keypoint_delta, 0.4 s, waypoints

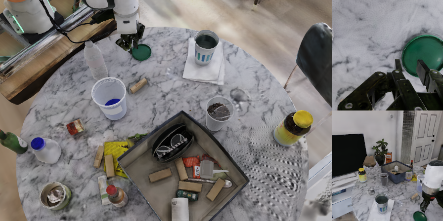R -135 836 711, -1 100 0, 66 0 75, 30. Camera 897, 0 89 45, 100 0 0

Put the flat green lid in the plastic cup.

R503547496497500496502500503
